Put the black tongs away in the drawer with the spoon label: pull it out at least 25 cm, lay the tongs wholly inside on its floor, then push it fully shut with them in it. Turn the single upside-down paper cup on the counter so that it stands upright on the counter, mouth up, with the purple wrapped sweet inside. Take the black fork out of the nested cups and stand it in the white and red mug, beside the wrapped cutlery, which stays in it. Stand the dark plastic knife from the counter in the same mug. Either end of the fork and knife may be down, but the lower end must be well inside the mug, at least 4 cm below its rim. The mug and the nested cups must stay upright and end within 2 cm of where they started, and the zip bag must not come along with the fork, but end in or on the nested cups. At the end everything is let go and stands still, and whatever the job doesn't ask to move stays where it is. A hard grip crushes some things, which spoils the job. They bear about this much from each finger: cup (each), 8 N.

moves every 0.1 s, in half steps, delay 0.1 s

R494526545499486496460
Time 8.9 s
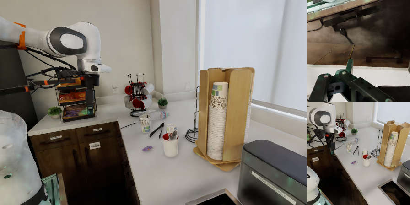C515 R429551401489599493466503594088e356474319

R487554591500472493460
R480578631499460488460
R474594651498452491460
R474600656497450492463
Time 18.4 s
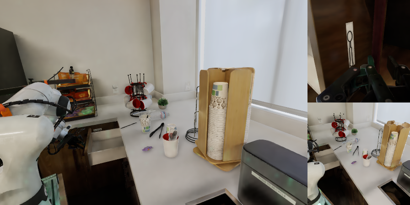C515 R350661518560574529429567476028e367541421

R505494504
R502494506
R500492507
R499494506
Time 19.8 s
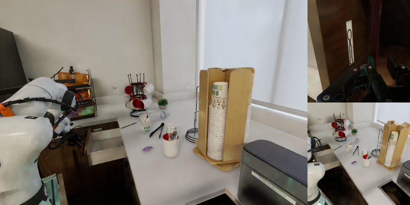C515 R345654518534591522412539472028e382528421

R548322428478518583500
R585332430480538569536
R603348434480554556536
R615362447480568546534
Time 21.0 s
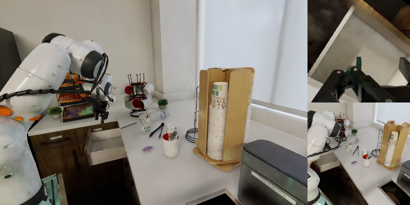C515 R401598501469595499430478568064e429490391

R651392500474580525500
R658396505474578525500
R662402507474578525500
R664406510475576524500
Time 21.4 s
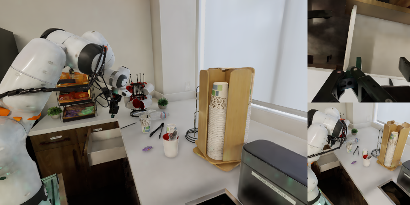C515 R425587498460592500465485592064e433488385

R665410512475574524500
R667414513477576525500
R667420518476578528500
R667442523479584529500
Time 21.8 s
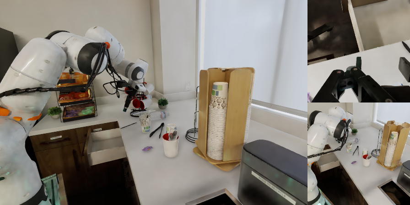C515 R451576495455589504504498600064e437490383

R669462529480590530500
R656494536488596530500
R644516540492600529500
R627542544497602525500
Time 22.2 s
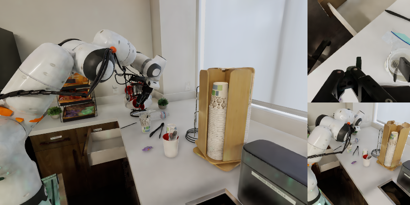C515 R476574495451586517549510587064e443496383

R615556548500604520500
R597576551502604516500
R584590547503604513500
R568606543504606509500
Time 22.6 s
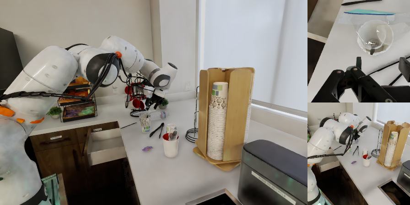C515 R493585501461583541585515550064e446499382

R559616541506606508500
R549616538506600505500
R541612537505594504500
R532584531505572504500
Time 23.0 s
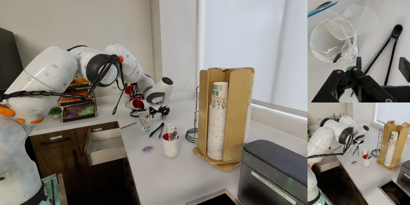C515 R502604505486581556599516502064e446500385

R525560529505554504500
R518528524505532504500
R515506519505518504500
R512496516505510504500
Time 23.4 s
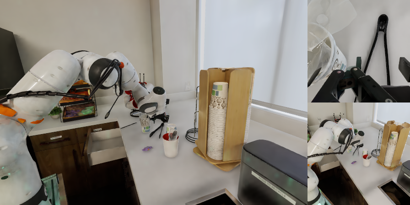C515 R504612507498581558597516482064e445503389

R509492516505506504500
R508494517504504502500
R505492516504504502500
R503494518
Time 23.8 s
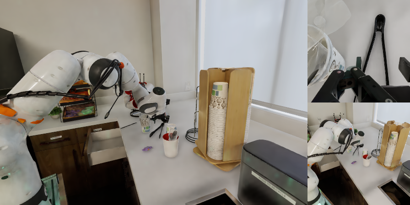C515 R504612507499581559597516480064e444503389

R502494516
R503498513
R502502509
R504506505
